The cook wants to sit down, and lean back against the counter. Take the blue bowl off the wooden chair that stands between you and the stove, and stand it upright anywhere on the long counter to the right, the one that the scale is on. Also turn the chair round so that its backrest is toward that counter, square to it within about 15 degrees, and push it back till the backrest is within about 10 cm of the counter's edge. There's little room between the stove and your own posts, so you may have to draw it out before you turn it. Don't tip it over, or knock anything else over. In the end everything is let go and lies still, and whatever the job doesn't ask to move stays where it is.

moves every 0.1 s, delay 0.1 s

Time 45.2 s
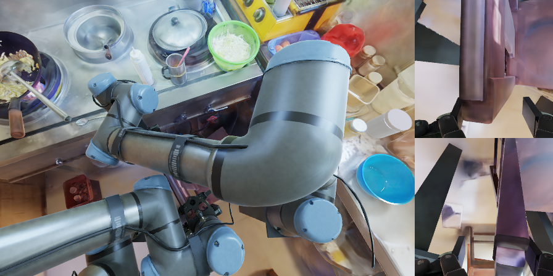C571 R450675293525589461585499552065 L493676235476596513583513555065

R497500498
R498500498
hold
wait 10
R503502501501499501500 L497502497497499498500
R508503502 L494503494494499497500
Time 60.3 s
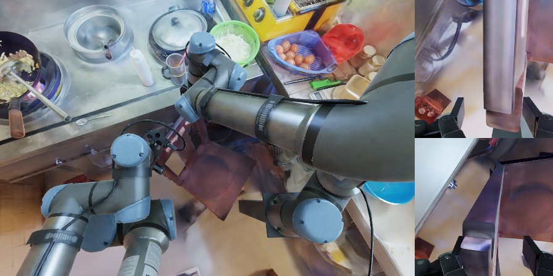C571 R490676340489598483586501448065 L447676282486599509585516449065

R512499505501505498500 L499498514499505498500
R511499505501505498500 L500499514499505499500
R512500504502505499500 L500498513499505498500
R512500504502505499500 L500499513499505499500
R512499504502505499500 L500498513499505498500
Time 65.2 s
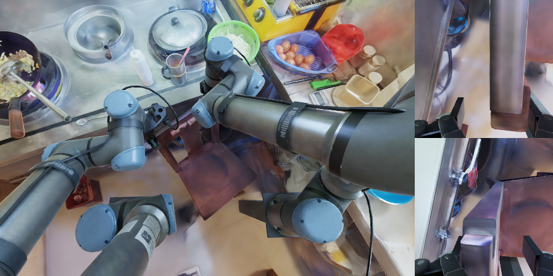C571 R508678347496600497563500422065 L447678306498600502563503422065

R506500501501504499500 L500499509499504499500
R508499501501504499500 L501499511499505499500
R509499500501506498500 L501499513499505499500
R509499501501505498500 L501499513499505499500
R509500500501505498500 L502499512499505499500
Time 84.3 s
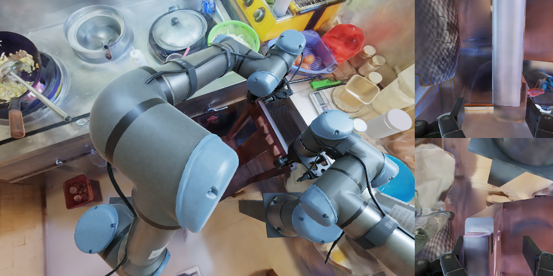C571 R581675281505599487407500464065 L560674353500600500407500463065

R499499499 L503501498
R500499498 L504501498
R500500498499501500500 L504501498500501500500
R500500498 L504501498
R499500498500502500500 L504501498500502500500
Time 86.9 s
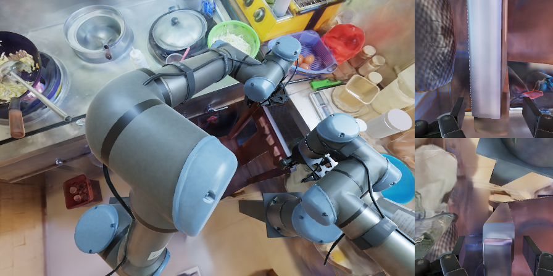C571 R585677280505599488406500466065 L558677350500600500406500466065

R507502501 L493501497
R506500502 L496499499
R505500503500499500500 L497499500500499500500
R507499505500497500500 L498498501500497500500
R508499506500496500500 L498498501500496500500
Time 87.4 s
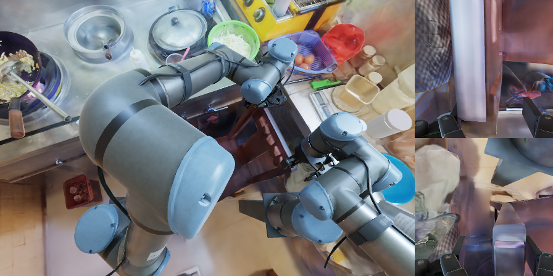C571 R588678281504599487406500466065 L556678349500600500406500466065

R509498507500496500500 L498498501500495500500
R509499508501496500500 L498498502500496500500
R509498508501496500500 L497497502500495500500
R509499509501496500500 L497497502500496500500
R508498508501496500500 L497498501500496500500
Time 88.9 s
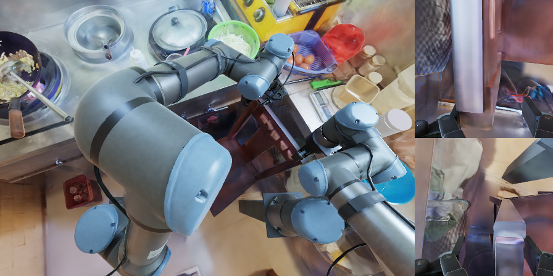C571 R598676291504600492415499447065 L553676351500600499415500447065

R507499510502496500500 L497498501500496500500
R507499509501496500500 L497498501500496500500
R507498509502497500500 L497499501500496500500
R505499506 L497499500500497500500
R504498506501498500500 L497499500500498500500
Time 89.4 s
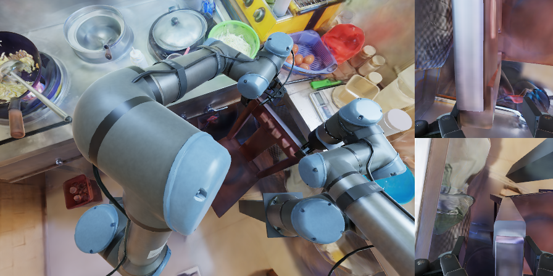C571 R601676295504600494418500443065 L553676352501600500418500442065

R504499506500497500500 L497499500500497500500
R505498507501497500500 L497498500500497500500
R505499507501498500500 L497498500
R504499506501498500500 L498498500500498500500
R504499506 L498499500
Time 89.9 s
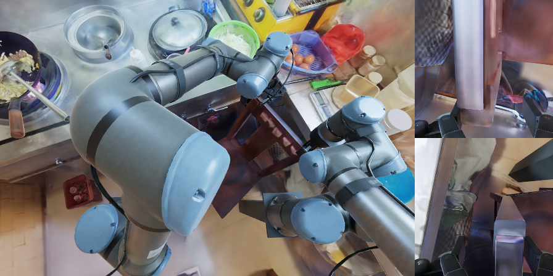C571 R602676297504600495420500440065 L552676353501600500420501440065

R503499505501498500500 L498500500500497500500
R504498505 L497499500
R503499505501498500500 L498499500500498500500
R503499504 L498499500
R502499504 L498499499499498500500
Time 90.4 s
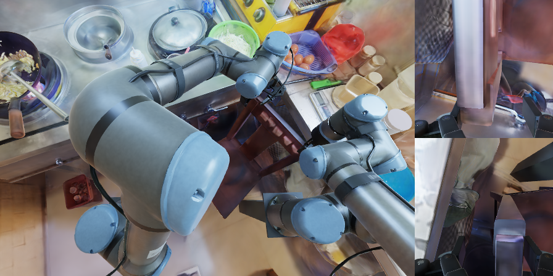C571 R603676299504600495422500437065 L552675353501600500422501437065

R503499504500499500500 L498499500
R502499504 L498499500
R503499503 L499499500500499500500
R502499503
R502499503501499500500 L499500500500498500500
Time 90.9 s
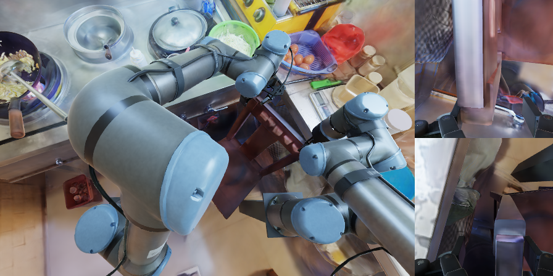C571 R604676300503600495423499436065 L551675353501600499423500436065

R502499504
R502499504 L499500500
R502499503501499500500 L499500500500499501500
R502499503
R502499503 L499500500500498500500
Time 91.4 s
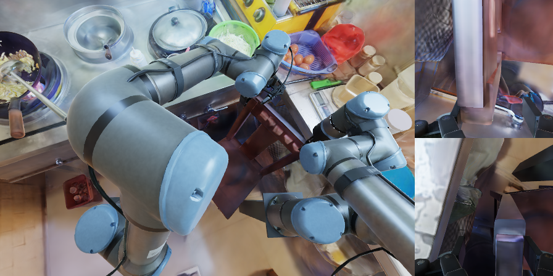C571 R605675301503600496424500435065 L551675353501600499424500435065

R503500503
R502500502
R502499501
hold
hold
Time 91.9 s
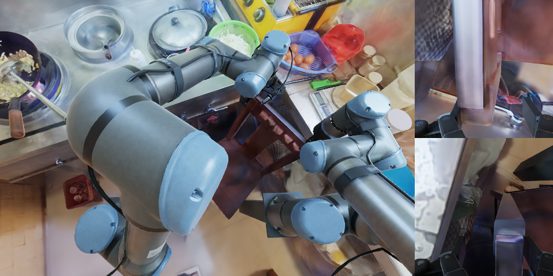C571 R605675301503600497425500434065 L551675353501600499425500434065

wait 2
R496502499 L503501505
R491504497 L506504509
R487506495 L508506512
R487506494 L508509510
R489505494 L507507509
R490504495 L507507508
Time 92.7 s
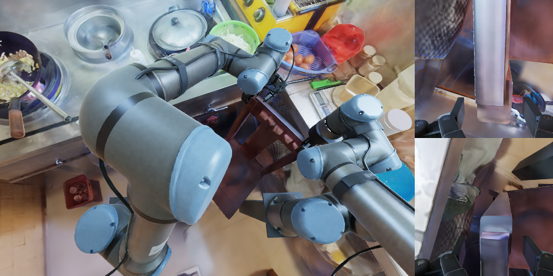C571 R601677300503600497424500434065 L553676357501600500425501434065

R493502495 L505504505
R495502495 L505503503
R498500496 L505502502
R499500498499501500500 L506502503500502501500
R500499499499503500500 L508502504500503500500
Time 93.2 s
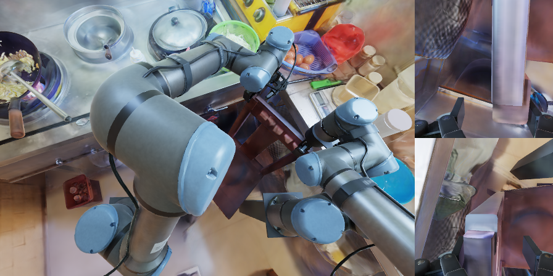C571 R599678298503600497424500434065 L555677359501600500425500434065

R500499499499504499500 L510501504500504500500
R500499499499505499500 L511501505500504500500
R500499499499504499500 L511501505500505500500
R501499500499504500500 L511501505500505500500
R501499499499504500500 L511501504500505500500
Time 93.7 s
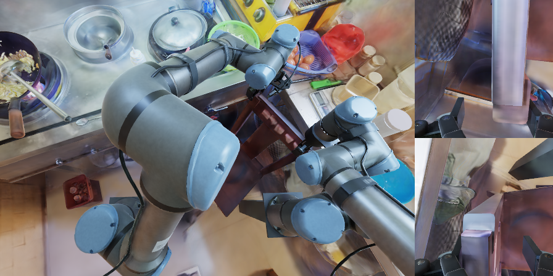C571 R599677298504600495421500439065 L559677361500600500421500438065

R501499499499505499500 L512501504500504500500
R500499498499505499500 L511501504500504500500
R500499499499504499500 L511501504500504499500
R500498499499504500500 L511501504500505499500
R500498499499504500500 L512501504500505499500
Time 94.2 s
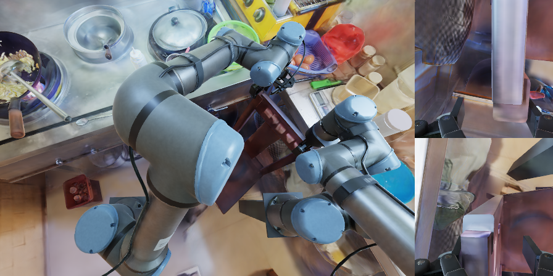C571 R599677297505600493417500444065 L563676363500600500417500444065

R500499499499505499500 L512502504500504500500
R500499499499505499500 L512501503500504500500
R500499499499504499500 L512501503500504500500
R500499499499504500500 L512501503499505500500
R500499499499504500500 L512501503499505500500
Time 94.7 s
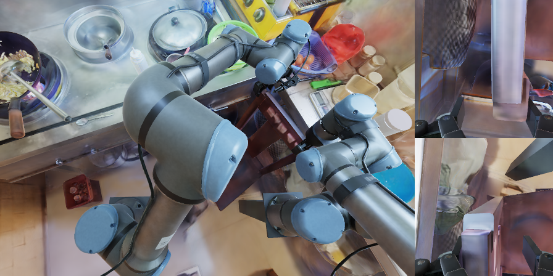C571 R599676297505600492414500450065 L568676365500600500414500449065

R500499499499505500500 L512501502500505500500
R500499499499504499500 L512502502500504500500
R500499499499503499500 L509502501
R500499499499502500500 L508502502500502499500
R500499500499503500500 L508502501500503499500
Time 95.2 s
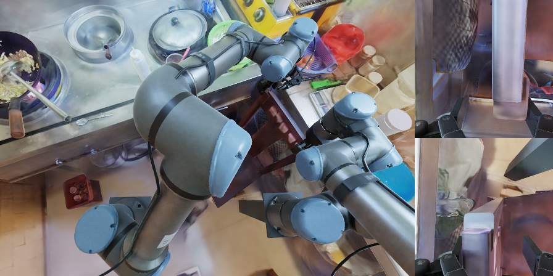C571 R599676296505599490411500455065 L572675366500600500411500454065

R500500500499503500500 L509502501500503499500
R500500500499503499500 L509502501500503500500
R500499499 L507502500
R500499499499503500500 L508502501500503500500
L506502500
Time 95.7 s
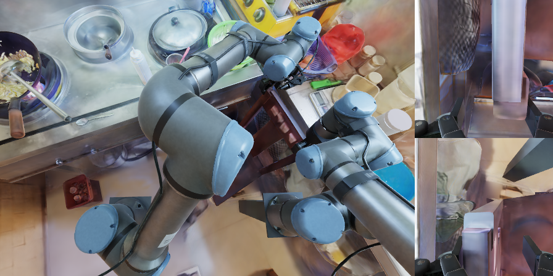C571 R600676296506599489409500458065 L574675367500600500410500457065

L506502500499503500500
R500499500500501500500 L506502500
R500499499500502500500 L506502500
L506502500500501499500
R500500499500502500500 L505502500
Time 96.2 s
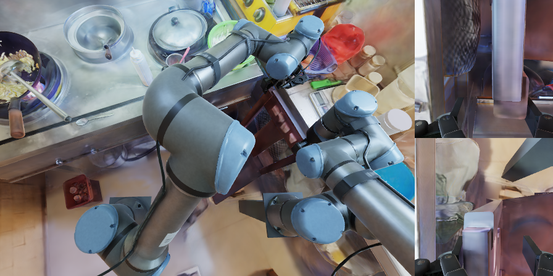C571 R600676296505599488408500460065 L576675367500600499408500460065

L506502500500502499500
L505502500
R500500500499501500500 L504502500
L504502500500501500500
R500499500499502499500 L505502500
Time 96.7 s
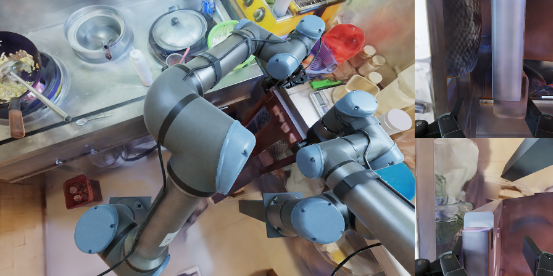C571 R600676296505599488408500462065 L577675367500600500408500461065

L505502500500502500500
L505502500
R500500500500501500500 L505502500
L505502500500501500500
L504502499
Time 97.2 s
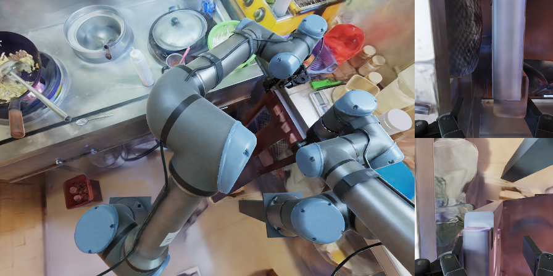C571 R600675296505599487407500464065 L579675368500600500407500463065

L503503499
L502503499
L502503499
L502503499
L502502499
L502502499
L502502499
L501502499
L501502499
L501502499
L501502499
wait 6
R503496501 L497499498
R506493502 L494496497
R507489503 L493491497
R506488502 L494484500
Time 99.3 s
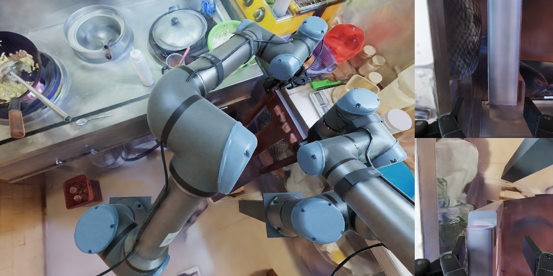C571 R601674296505599487407500464065 L579675367500600500407500464065

R503485501 L496482500
R502484501 L497481500
R501489501 L498486501
R501489501 L499485501
R501487500 L499484501
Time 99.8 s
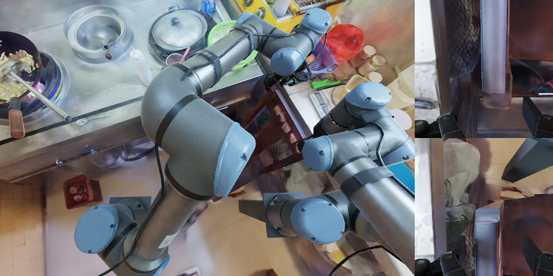C571 R602668297505599487407500464065 L577669366500600499407500464065

R500488500 L499485501
R500488500 L499485501
R500488500 L499484501
R501488501 L499485502
R501489500 L499485501
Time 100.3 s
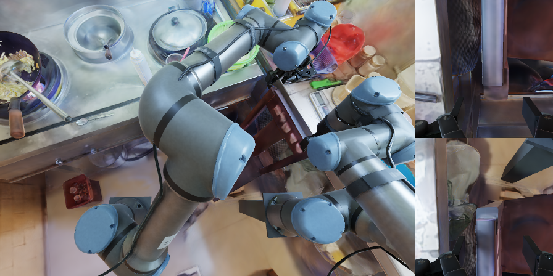C571 R602663296505599487407500464065 L577664366500600499407500464065

R501487500 L499484501
R500488500 L499486501
R500488501 L499485501
R500487500 L499484501
R500488501 L499485501
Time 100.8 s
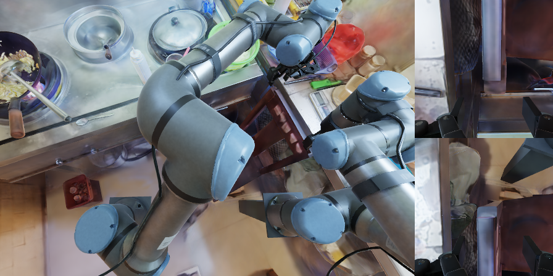C571 R602658296505599487407500464065 L577659366500600499407500464065

R500495500 L499491501
L499496501
L499497501
L499497501
L499497501
L499497501
L499498501
hold
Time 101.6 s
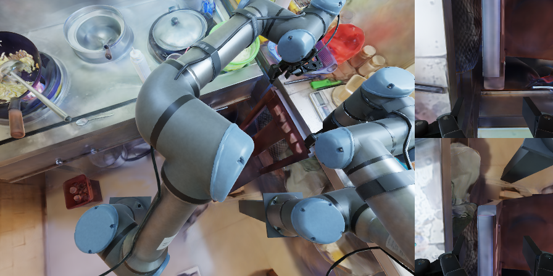C571 R602656297505599487407500464065 L577656367500600500407500463065

hold
hold
hold
hold
hold
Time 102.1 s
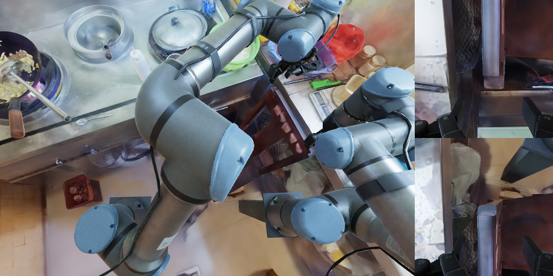C571 R602656297505599487407500464065 L577656367500600500407500463065

hold
hold
hold
hold
hold
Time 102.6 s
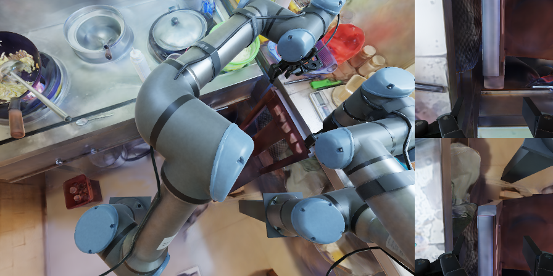C571 R602656297505599487407500464065 L577656367500600500407500463065

hold
hold
hold
hold
hold
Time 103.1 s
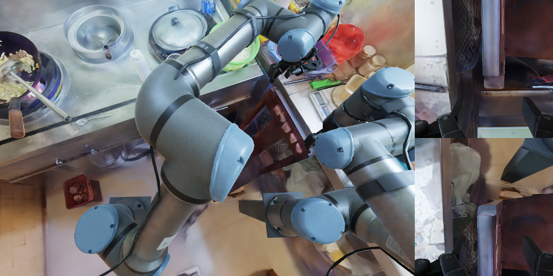C571 R602656297505599487407500464065 L577656367500600500407500463065

done
